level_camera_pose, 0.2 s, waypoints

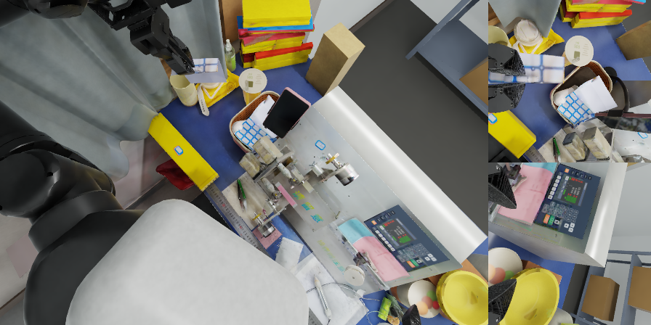R 462 636 -223, 37 58 72, 90 -2 -44, 92. L -136 520 372, 39 92 0, 2 -1 -100, 8. Camera 857, 0 97 23, 100 0 0
R615659194537558572590498456092 L466630343539592500502499400008

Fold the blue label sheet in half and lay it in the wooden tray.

L465621343535593496489500401000
